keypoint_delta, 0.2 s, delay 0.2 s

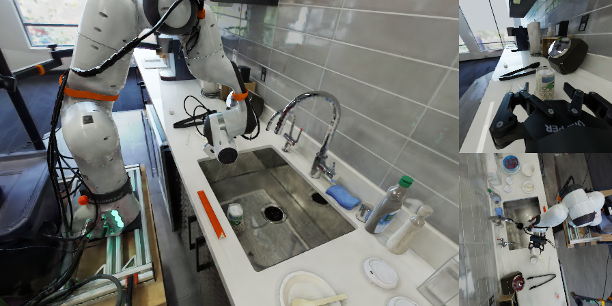R -19 519 952, -12 21 97, 99 8 11, 88. Camera 803, 3 57 82, 100 -6 0

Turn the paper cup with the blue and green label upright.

R506523506501478504500486503
